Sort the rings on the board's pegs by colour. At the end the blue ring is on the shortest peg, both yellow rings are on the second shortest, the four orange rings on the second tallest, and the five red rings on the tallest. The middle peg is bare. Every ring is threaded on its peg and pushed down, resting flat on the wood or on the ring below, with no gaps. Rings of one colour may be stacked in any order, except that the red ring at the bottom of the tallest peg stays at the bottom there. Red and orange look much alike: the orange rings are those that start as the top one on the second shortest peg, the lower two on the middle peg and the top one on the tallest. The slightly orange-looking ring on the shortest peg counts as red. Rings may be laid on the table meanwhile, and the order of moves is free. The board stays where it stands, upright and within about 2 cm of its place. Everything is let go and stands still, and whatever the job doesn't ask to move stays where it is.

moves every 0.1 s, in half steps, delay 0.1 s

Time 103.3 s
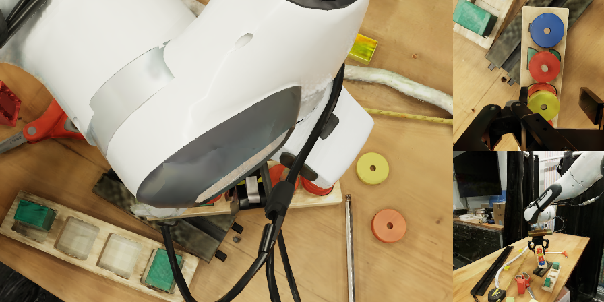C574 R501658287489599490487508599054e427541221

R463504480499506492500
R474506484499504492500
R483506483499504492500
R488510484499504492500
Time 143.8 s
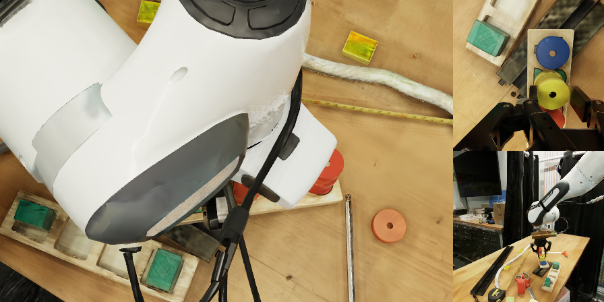C574 R496658283492599490484508598036e423537216

R498510500
R498508500
R500504502
hold
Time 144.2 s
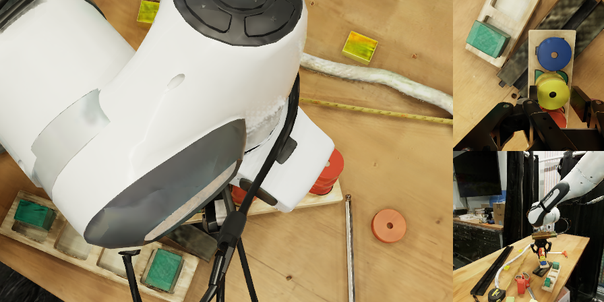C574 R496659283492599490485508598036e423537216

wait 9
R502504500
R502506498
R502508498
R502510498
R502508498
R502504498
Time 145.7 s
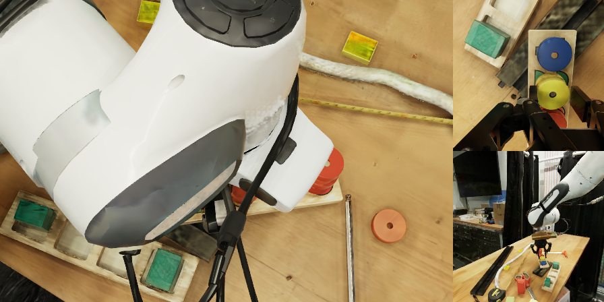C574 R496660283493599490484509598036e424537216

hold
hold
hold
R500500498500500500518
R500500498500498500518
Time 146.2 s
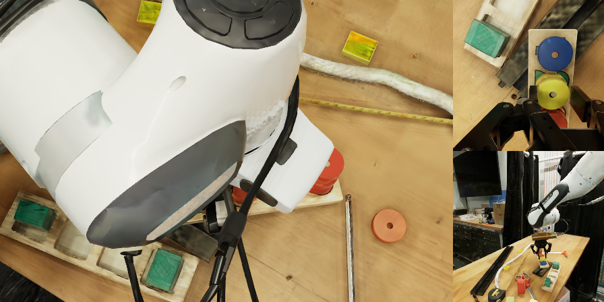C574 R496660283493599490485509598036e424538217

R500500500500498500518
R500500500500498500511
R500492500
R500484500
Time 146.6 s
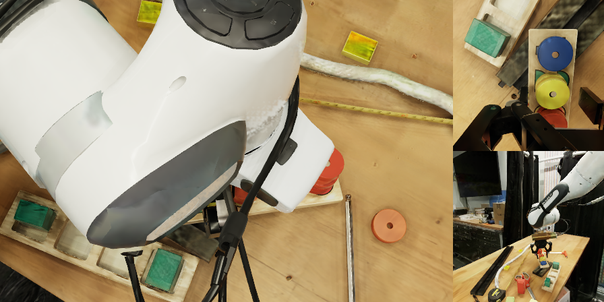C574 R496660283493599490484509598054e424538217

R513470504
R527456508
R539466508
R543480507
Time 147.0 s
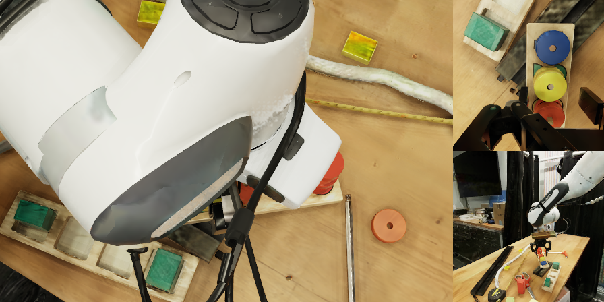C574 R498658284494599491484508598054e424538217

R542498505
R537510506
R529514509495500505500
R517514509497500506500
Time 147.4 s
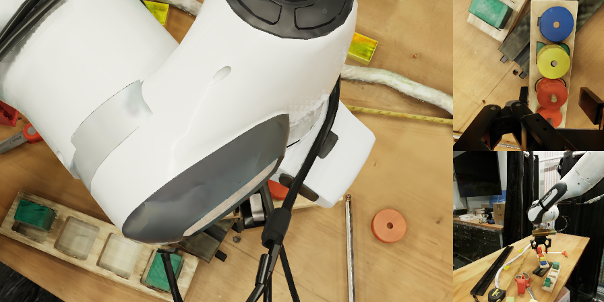C574 R504657284494599491484508598054e426539218

R509514508
R501514506
R499514506
R499516506
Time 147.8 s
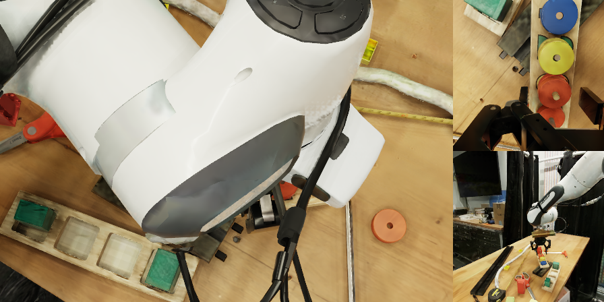C574 R506660284493599491484508598054e428541220

R501512506
R501508508
R503502509
R503500509
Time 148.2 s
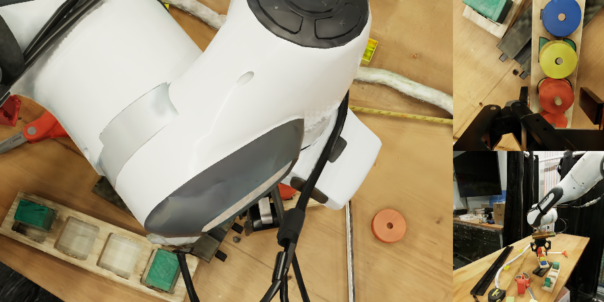C574 R505661283493599490484509598054e428541221

R503498509
R503498509
R503498509
R503500507
hold
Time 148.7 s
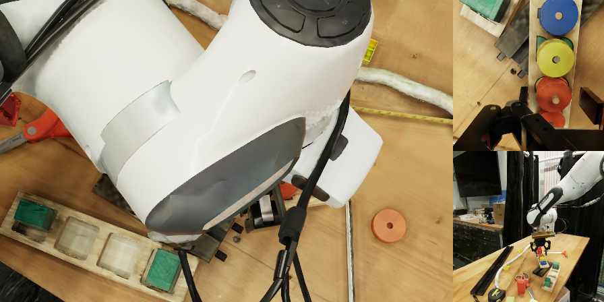C574 R505661284492599491484508598054e428541221

hold
hold
hold
R496498497
